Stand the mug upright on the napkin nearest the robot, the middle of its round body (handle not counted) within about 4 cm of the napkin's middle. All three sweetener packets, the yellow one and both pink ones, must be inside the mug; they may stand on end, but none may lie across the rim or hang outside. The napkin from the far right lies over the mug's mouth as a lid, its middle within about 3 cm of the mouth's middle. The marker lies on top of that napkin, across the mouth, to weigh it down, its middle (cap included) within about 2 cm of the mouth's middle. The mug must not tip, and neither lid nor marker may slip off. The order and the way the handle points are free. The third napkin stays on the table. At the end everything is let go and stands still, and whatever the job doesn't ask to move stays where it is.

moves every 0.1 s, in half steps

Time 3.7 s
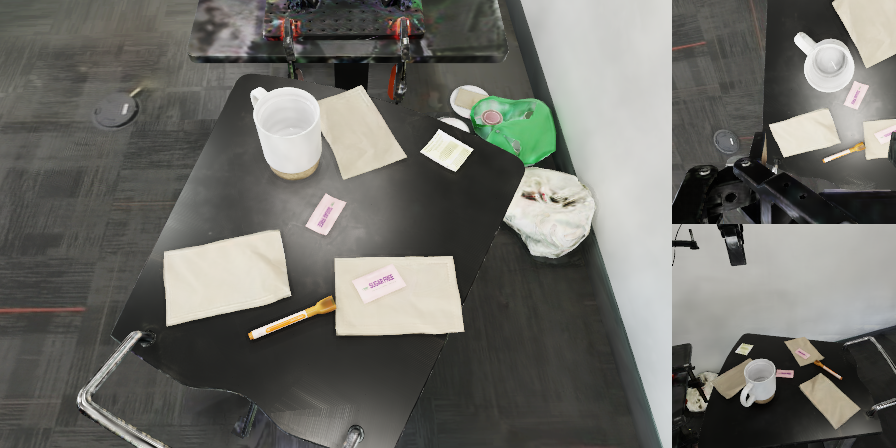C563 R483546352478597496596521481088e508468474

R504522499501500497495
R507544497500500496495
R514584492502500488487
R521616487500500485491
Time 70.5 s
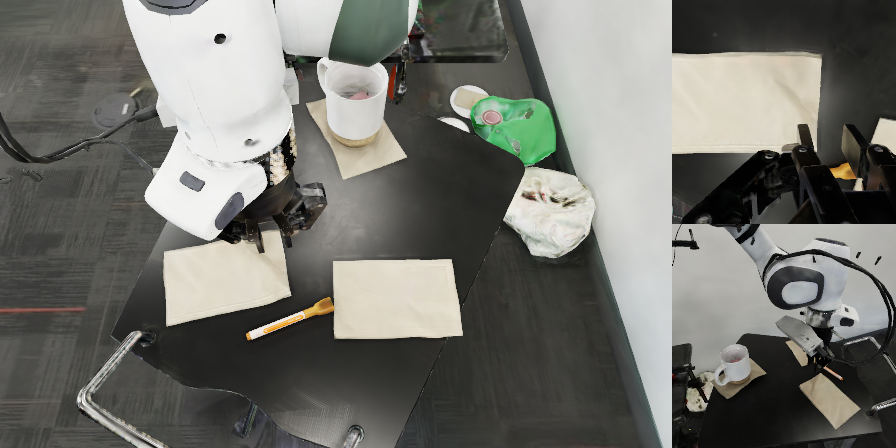C563 R480623306500600499598501521030e494489403

hold
hold
hold
hold
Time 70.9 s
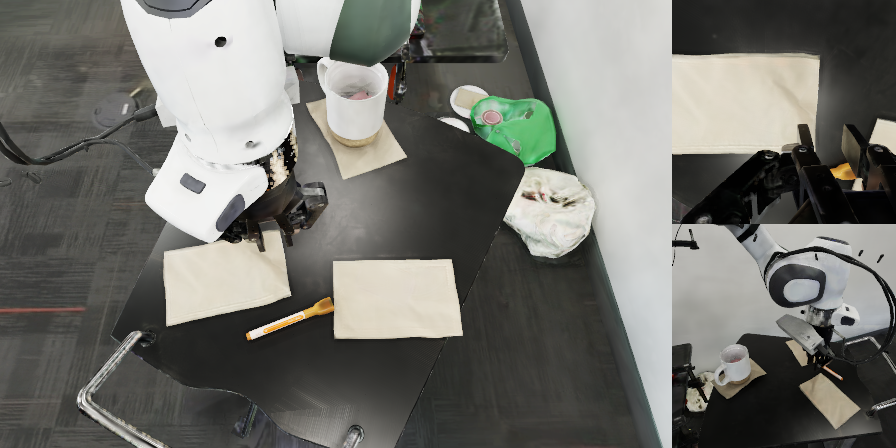C563 R480622306500600500598500521030e494489403

hold
hold
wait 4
R501526497
R500552496499498498500
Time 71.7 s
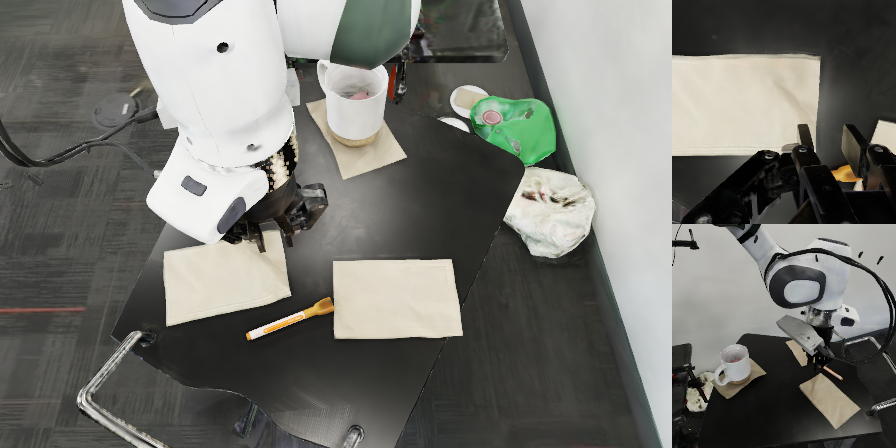C563 R480624307500600501598500521030e494490402

R500578494
R498598490
R498590490
R497574493
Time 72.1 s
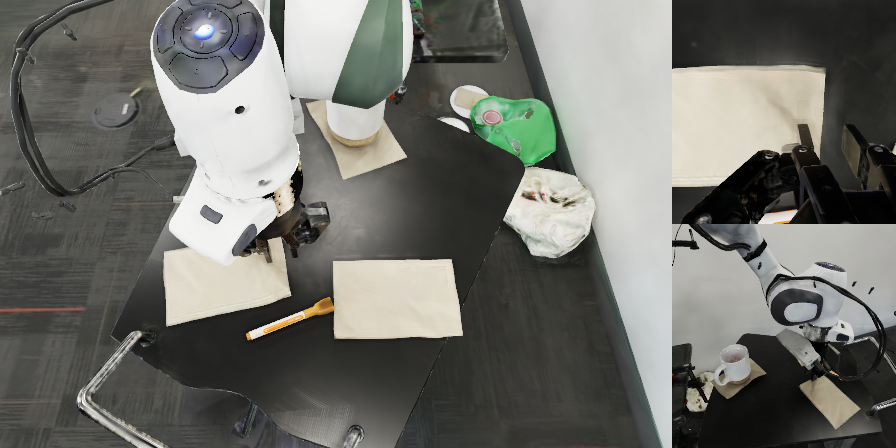C563 R480634308500600502598499521030e493495397

R497544493
R496518491
R496502489
R496502491
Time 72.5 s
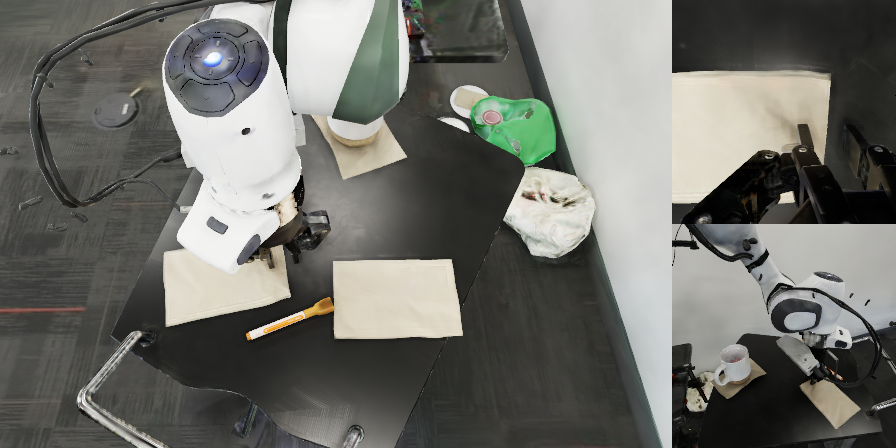C563 R480639307500600502598499521030e493498395

R496502491
R498502494
hold
hold
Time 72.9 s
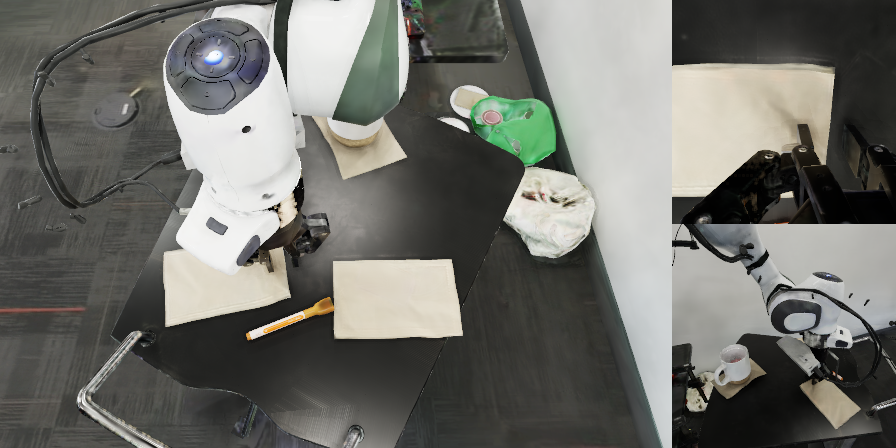C563 R480640306500600500598500521030e493498395

hold
R500502504
R500502504
R501502504
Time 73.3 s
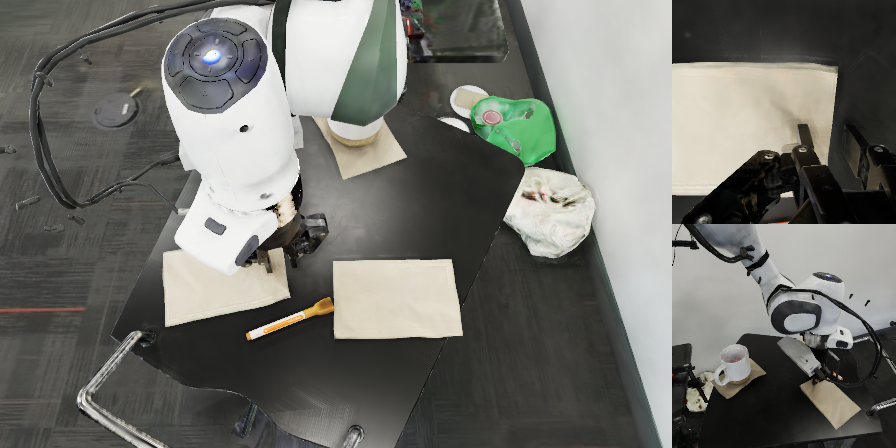C563 R480640306500600499598500522030e493498395

R501502504
R502500506
R502500506
R502500506
R502500506
R502500506502500499471
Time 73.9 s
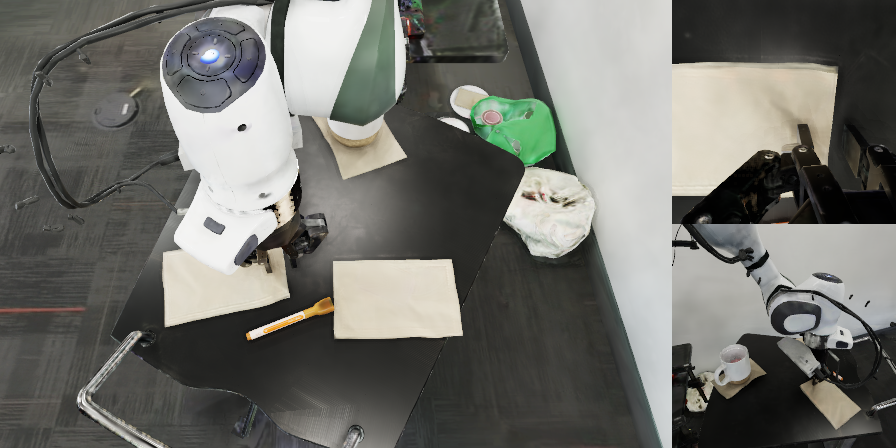C563 R480640306500600499598500522028e492498395

R502500506502500499471
R504500505502500499473
R509502505503500501483
R501502504503500501491
